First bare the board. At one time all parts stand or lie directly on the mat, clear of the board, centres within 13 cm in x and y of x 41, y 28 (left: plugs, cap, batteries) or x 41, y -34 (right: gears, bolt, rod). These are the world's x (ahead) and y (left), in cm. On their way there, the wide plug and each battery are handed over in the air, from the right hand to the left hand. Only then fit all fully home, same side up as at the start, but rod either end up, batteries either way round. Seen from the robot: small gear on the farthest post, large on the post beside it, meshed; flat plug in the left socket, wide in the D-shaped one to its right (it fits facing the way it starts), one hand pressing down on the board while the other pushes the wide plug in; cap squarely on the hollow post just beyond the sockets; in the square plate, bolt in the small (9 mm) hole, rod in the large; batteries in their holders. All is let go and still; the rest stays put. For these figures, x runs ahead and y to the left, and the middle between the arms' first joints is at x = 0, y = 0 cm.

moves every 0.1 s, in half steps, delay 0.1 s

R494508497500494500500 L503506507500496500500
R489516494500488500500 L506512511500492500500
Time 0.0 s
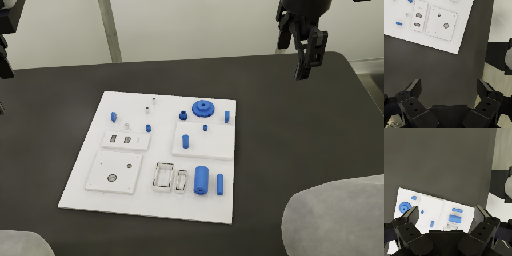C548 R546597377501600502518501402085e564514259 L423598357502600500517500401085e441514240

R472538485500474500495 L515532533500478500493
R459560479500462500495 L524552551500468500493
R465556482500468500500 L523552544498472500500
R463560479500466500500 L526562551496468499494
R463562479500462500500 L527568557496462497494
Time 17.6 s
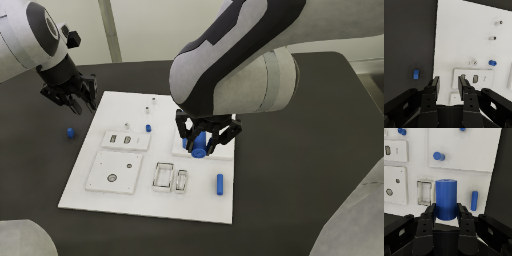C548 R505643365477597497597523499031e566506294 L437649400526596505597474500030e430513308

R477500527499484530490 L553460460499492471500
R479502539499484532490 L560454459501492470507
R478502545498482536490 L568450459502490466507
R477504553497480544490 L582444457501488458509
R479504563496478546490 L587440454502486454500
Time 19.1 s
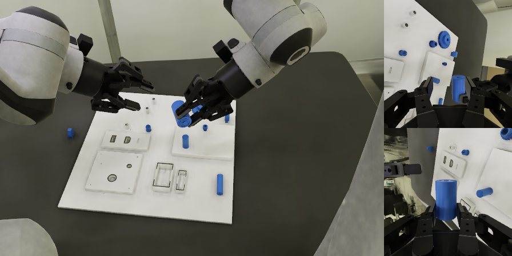C548 R497639384423559476558580515031e546511319 L476633394575561524559421517050e435509298

R499514518505496507490 L543502485500500490500
R499512516505498505490 L535506488501502494500
R502512513 L526508488
R502512511 L524510492
R501512508 L523510494
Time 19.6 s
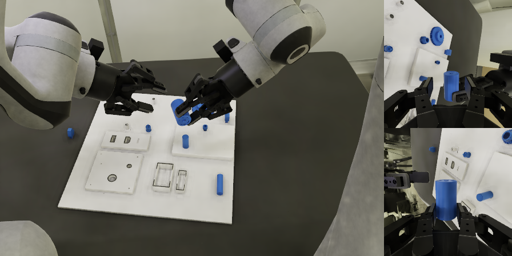C548 R496639385422557475555582515031e543513322 L482633393578558524555419517050e436510299

R501512508 L523510496
R501512506 L522508500
R501510506 L518504499
R501506504 L514502500
L510500500
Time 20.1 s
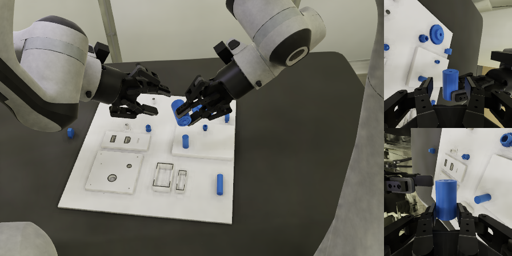C548 R496641386422557476555582517031e542513323 L484635393578558524555419517050e436511301

L509498497
L509498497
L509498497
L507498497
L504498499
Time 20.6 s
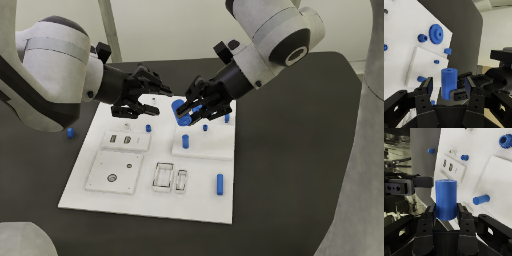C548 R497641386422557476555582517031e541514324 L485635393578558524555418517050e436511302

hold
hold
L496498499
L496498499
hold
